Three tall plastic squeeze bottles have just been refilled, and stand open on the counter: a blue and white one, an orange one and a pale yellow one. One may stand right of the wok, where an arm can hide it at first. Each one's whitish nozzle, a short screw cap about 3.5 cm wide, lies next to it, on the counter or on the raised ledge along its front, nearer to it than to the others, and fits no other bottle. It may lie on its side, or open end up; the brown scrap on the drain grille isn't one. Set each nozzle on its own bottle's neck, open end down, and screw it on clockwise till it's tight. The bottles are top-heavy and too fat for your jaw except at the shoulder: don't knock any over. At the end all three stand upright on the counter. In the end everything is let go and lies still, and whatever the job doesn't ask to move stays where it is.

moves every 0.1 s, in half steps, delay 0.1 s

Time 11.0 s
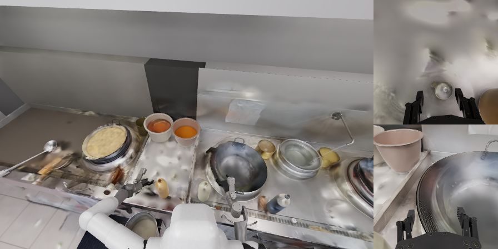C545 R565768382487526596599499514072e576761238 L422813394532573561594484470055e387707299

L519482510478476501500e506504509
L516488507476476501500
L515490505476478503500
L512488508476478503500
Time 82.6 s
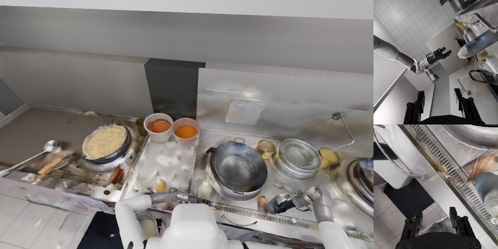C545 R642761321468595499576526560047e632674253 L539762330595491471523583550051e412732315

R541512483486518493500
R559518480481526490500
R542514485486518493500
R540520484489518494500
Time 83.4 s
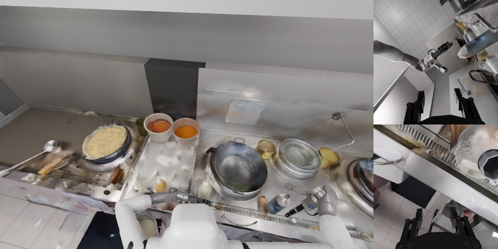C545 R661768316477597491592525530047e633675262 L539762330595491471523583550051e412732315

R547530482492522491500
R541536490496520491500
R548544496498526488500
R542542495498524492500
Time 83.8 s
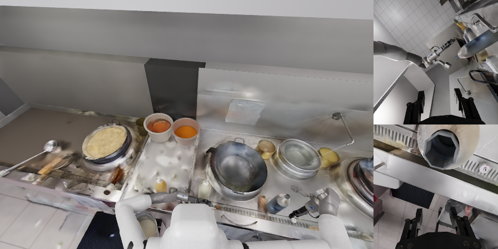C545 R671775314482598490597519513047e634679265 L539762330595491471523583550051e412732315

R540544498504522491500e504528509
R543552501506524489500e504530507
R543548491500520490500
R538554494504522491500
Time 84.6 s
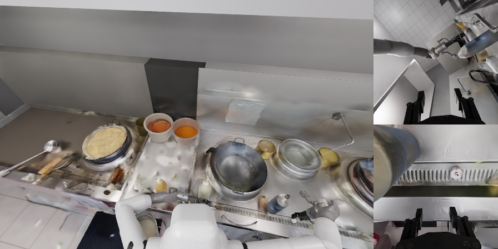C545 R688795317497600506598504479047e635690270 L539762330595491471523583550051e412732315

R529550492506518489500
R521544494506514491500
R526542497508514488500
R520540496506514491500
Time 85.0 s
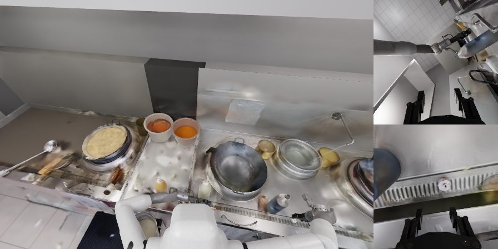C545 R694805318507599513594498466047e635692273 L539762330595491471523583550051e412732315

R516530497505510493500e495504527
R510524498505508493500e496500521
R511520494502508491500
R504518499505506495500
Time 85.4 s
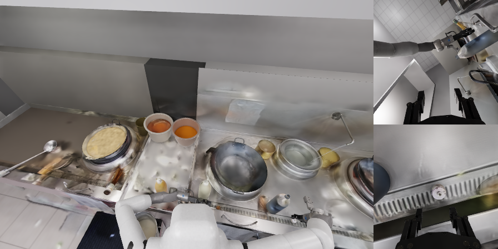C545 R697809318513598517591495460047e634693276 L539762330595491471523583550051e412732315

R504516499505506495500
R504516499503506495500e497500515
R502514500504506497500e496500521
R505514497503504495500
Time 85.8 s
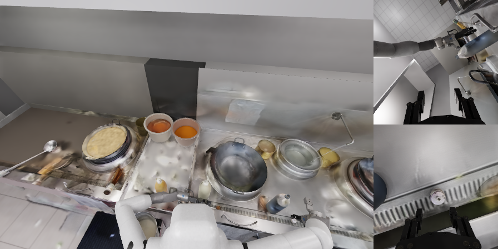C545 R697812319517596521589494455047e634694277 L539762330595491471523583550051e412732315

R503510495
R499506496
hold
hold
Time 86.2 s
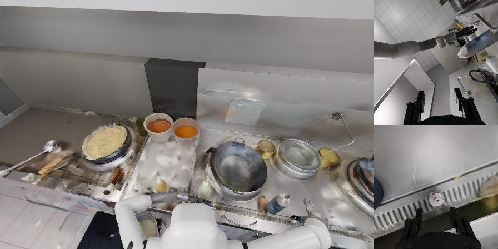C545 R698814319519596521588493453047e634694279 L539762330595491471523583550051e412732315

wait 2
R500498502e500498500
R500494502e501496496
R502488502e502496489
R504484499500496500500e505494483
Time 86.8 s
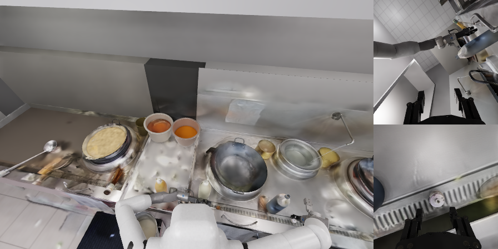C545 R698813319519596521588493454047e634694277 L539762330595491471523583550051e412732315

R506480501e505494476
R504476501502496502500e505494473
R506472501505494503500e506494468
R508470500502494502500e505498464
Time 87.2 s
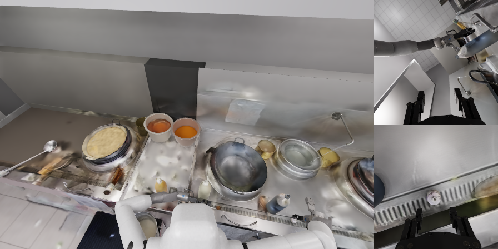C545 R699809319518596522590493457047e635693273 L539762330595491471523583550051e412732315

R512470498502496500500e504500460
R508470498504496501500e504502458
R507472494504496501500e503506456
R507474494504496501500e501512455
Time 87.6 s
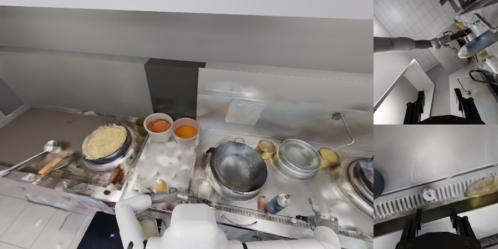C545 R702803317517596523592493462047e635693265 L539762330595491471523583550051e412732315

R507478493e499518457
R508484488504498499500e497526458
R505490493e496534460
R503494493e495538464
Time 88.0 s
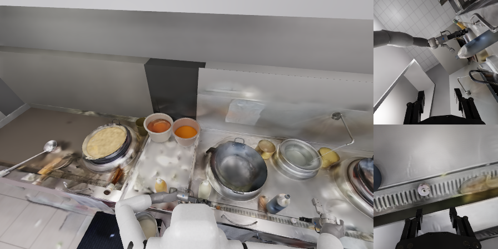C545 R704800313517596524593492464047e635697257 L539762330595491471523583550051e412732315

R501498496e492544471
R502504498e491548475
R500508500502504500500e488552480
R496510503e487554484
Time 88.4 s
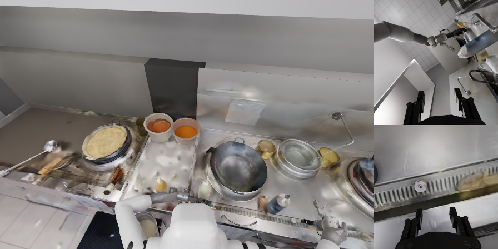C545 R705800310517596524593492464047e634706251 L539762330595491471523583550051e412732315

R492514510504504501500e484556491
R490516512505506503500e483556497
R489518515503508504500e482554504
R488518519504508501500e482550510
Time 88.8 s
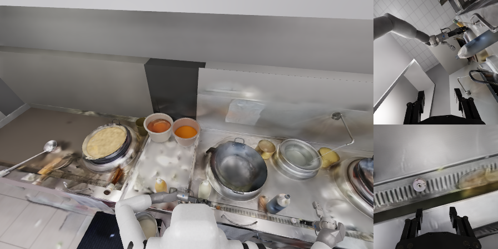C545 R704803310518596522592492461047e630717249 L539762330595491471523583550051e412732315

R486518521504506501500e482548512
R484518522503506504500e481544518
R485516526503506504500e484540522
R485516526502506502500e484536522
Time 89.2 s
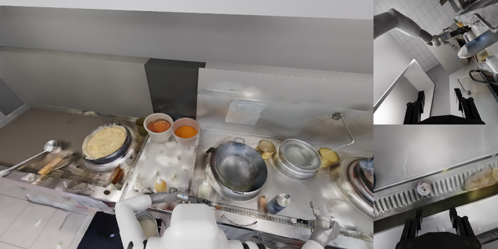C545 R702807313518596522590492457047e627726251 L539762330595491471523583550051e412732315

R484514524502506502500e486532519
R486510521e488526519
R488506519500504502500e489518517
R491506514e493512514
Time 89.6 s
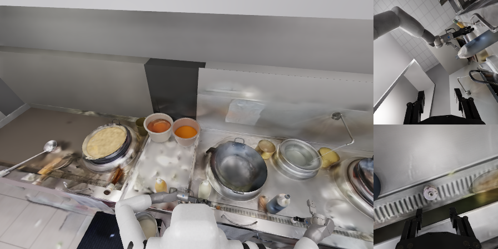C545 R699810316519596521589493454047e624732255 L539762330595491471523583550051e412732315

R494504511e496508509
R495502505e497504505
hold
hold
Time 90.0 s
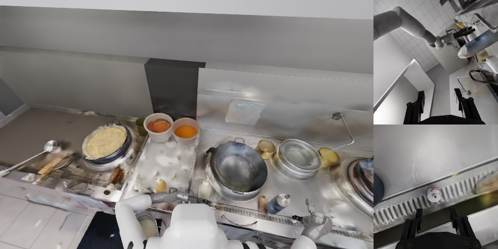C545 R698810318518596521588493454047e623734257 L539762330595491471523583550051e412732315

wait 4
R505528505
R508548509
R504552507
R504536507
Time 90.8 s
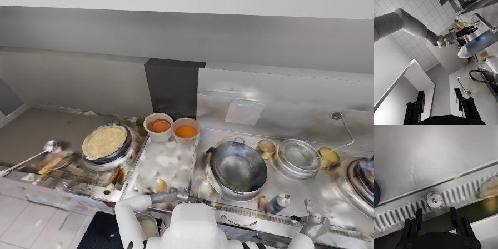C545 R699816319518596521588493454047e623735260 L539762330595491471523583550051e412732315

R503528505
R505524505
R503522505
R503518505
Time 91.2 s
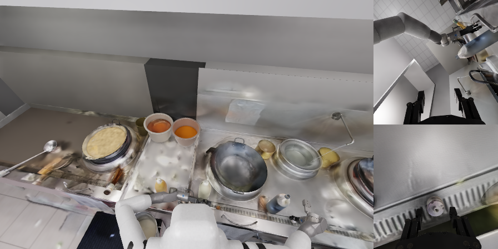C545 R700822320518596521588494454047e623735266 L539762330595491471523583550051e412732315

R503514504
R502512502
R502512502
R502514502
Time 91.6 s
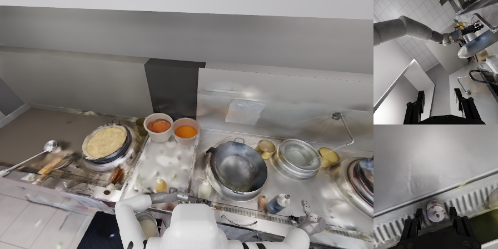C545 R701825320518596522588494453047e623734270 L539762330595491471523583550051e412732315

R503514504
R500508502500500502460
R500500500500500502460
R502498500500500500468
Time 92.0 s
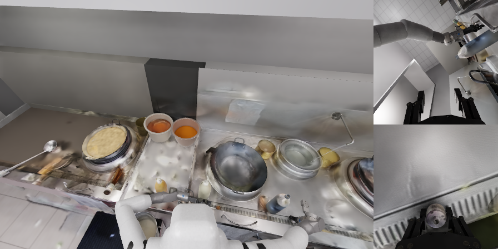C545 R700827321517596522588495453032e623733273 L539762330595491471523583550051e412732315

R504500499500500498469
R502500498500500498469
R502498500500500500469
R500500498
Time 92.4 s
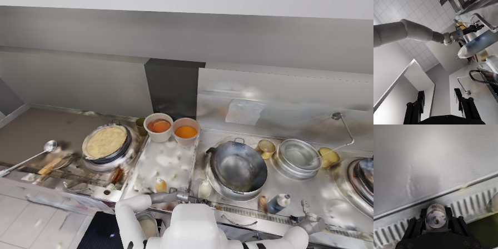C545 R701827321517596522588494453032e623733273 L539762330595491471523583550051e412732315

hold
hold
hold
hold
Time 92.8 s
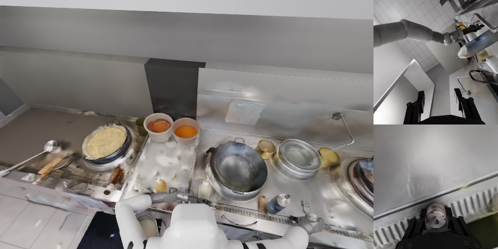C545 R701827321518596522588494454032e623733272 L539762330595491471523583550051e412732315

hold
R508456500494494491490
R516410501486490482490
R536392505483490475490
R545396509482492473490
R542402518489508476490
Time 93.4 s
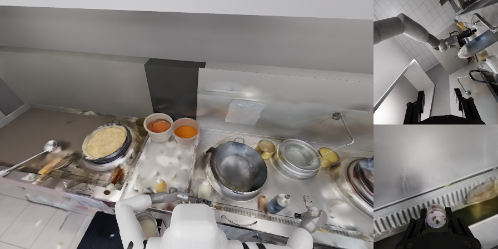C545 R707808322531594512588477459031e624732266 L539762330595491471523583550051e412732315

R539408522494522479490
R525424530501528487490
R513434532509532492490
R500446531514536497490
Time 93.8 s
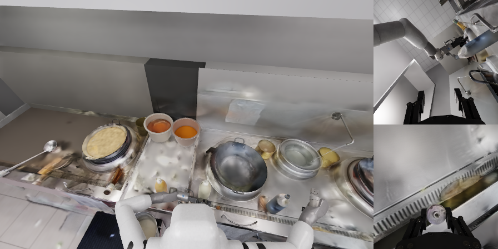C545 R713793324543590503578465448031e624731271 L539762330595491471523583550051e412732315

R488450533519546502490e412534676
R481448535521554504490e411500692
R471450537522558508490e415462699
R459454541525560511490e422424694
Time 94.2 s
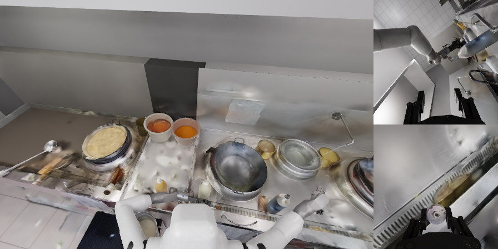C545 R717784325549587499565463433031e616734288 L539762330595491471523583550051e412732315

R451458549526558515490e434390675
R447460558528550515490e451368639
R455462567529538512490
R471460539522534508490
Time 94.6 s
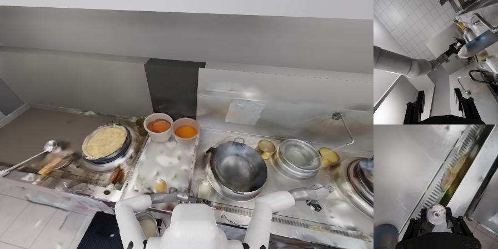C545 R712775329543590492537474411031e606717315 L539762330595491471523583550051e412732315

R475458528518534507490
R470456525516534507490e496400521
R466454525514534509490
R459454527516534509490
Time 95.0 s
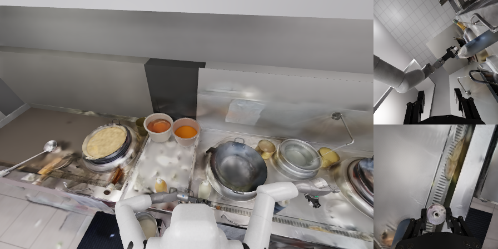C545 R706766332536593489510485402031e604696322 L539762330595491471523583550051e412732315

R456452523514532509490
R441450520512534510490e480402500
R428448525515534511490e469398498
R421462535514522509490
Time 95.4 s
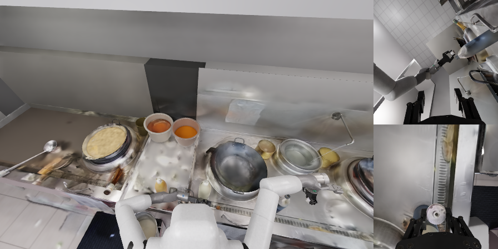C545 R697757334529595488488491401031e601681322 L539762330595491471523583550051e412732315

R428474529509512506490
R435482522507508505490
R458486515504506501490
R466496513504502499490e474472501
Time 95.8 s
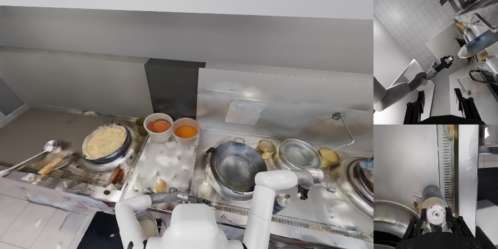C545 R683752339524597491480496402031e592670324 L539762330595491471523583550051e412732315

R468504511e476474501
R466506515
R474504512502500502490
R481502508
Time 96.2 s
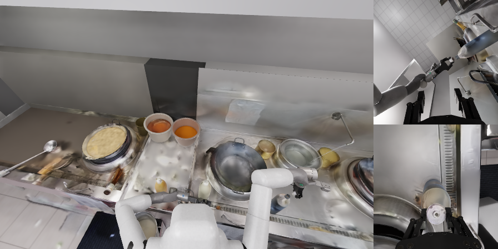C545 R677753341524597493479498402031e587666325 L539762330595491471523583550051e412732315

R485502505504500499490
R487502507
R488500502e491484496
R489500504e493482493
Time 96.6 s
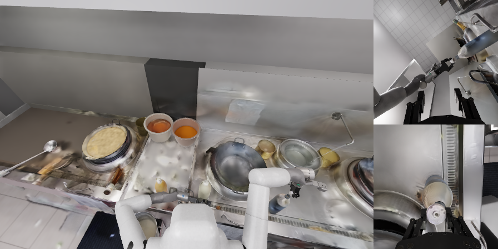C545 R673754343524597494479499402031e584665326 L539762330595491471523583550051e412732315

R486502509
R493500504
hold
hold
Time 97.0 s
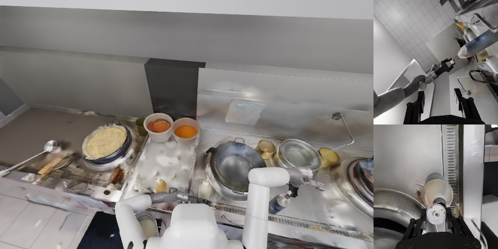C545 R671754343524597494479499402031e582664325 L539762330595491471523583550051e412732315

hold
R494498499499498486490
R487496497497498474490
R482496493493500475490
R486496491494502479490
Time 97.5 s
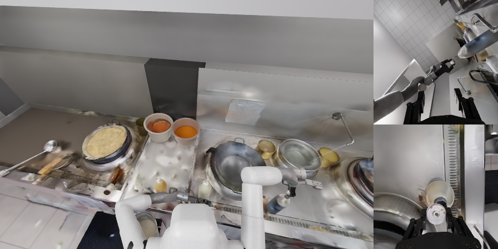C545 R670753344535594494480501402031e574665328 L539762330595491471523583550051e412732315

R489498494494500483490
R489498494494500483490
R489498494496500480490e455498499
R489498496496500482490e464490495
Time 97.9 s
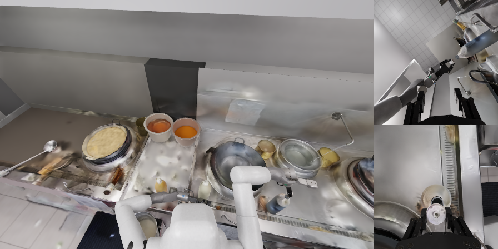C545 R668752342548587490479500402031e563667330 L539762330595491471523583550051e412732315

R488500500498500492490
R494500501
hold
hold
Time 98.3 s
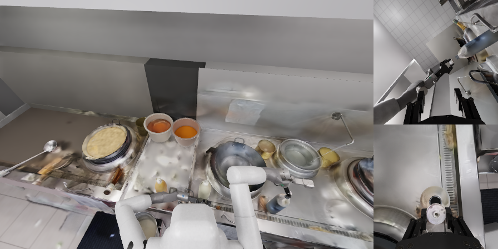C545 R666752342553584489479500402031e559666329 L539762330595491471523583550051e412732315

hold
R506502499
R512504498
R515504495
R515502495e527480492
R515502495e529476490
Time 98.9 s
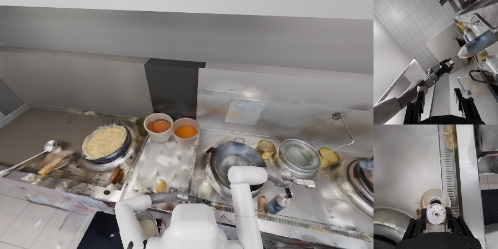C545 R669753341553584489480500402031e561666329 L539762330595491471523583550051e412732315

R507504503
R503508504
R502512502
R502510500e517484492
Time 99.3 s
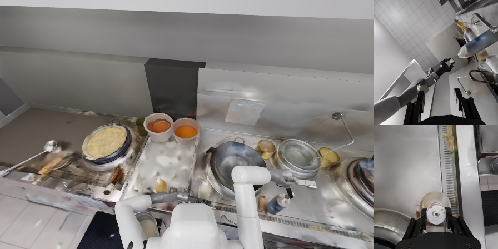C545 R670754341553584489480500402031e565663328 L539762330595491471523583550051e412732315

R500510500e520480490
R497512505
R498512502
R502512500
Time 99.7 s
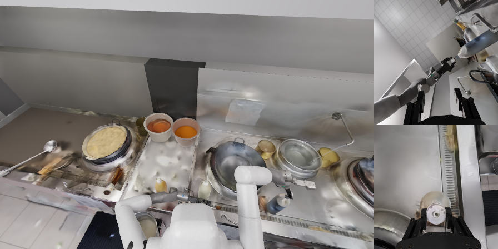C545 R670756341553584489480500402031e567662327 L539762330595491471523583550051e412732315

R500514500e517490494
R500512498e518484490
R498510502
R500512500
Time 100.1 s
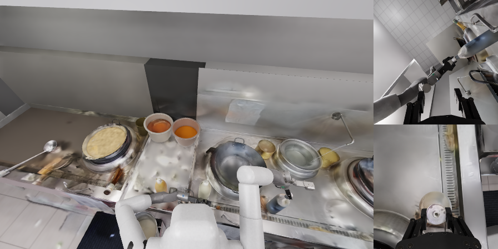C545 R670758341553584489480500402031e569661326 L539762330595491471523583550051e412732315

R500512500
R500514500
R500516500e512498498
R500512500e513496495
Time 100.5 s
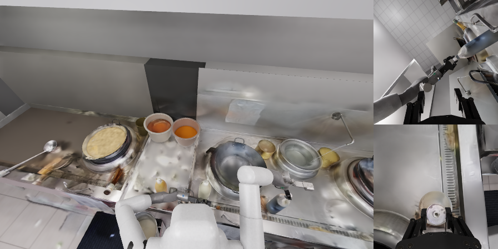C545 R670761341553584489480500402031e570661327 L539762330595491471523583550051e412732315

R498508500
R500508500
R500508500
R500510500
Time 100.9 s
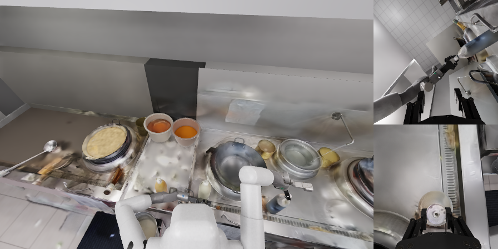C545 R670762341553584489480500402031e571661326 L539762330595491471523583550051e412732315

R500510500
R500500500
R500500500
hold
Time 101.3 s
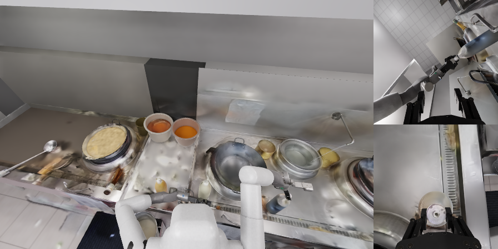C545 R671762342553584489480501402031e571661327 L539762330595491471523583550051e412732315

hold
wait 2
R500502498500500498524
R500502500500500498524
R500502500500500500520
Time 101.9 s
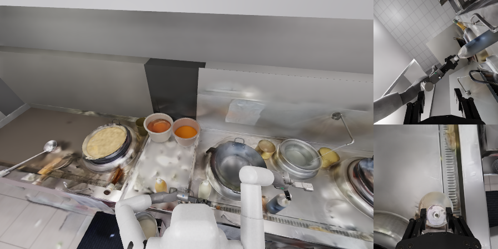C545 R671762341553584489480501402041e571661327 L539762330595491471523583550051e412732315

R500498502500500500505
hold
hold
hold
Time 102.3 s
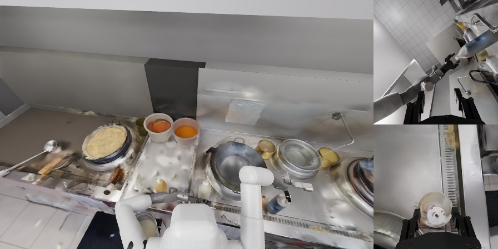C545 R671762341553584489480500402054e573661326 L539762330595491471523583550051e412732315

R500500500503500516500
R500500500506500531500
R506494499509502535500
R504494501510502537500
R504494501510500537500
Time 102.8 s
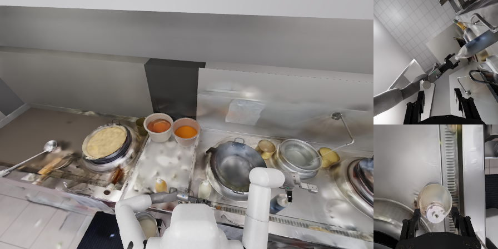C545 R670762341530595493479499402054e585658321 L539762330595491471523583550051e412732315

R505496503510500537500e574508470
R503496504510502537500e576518470
R508498498507500535500
R506500501504500520500
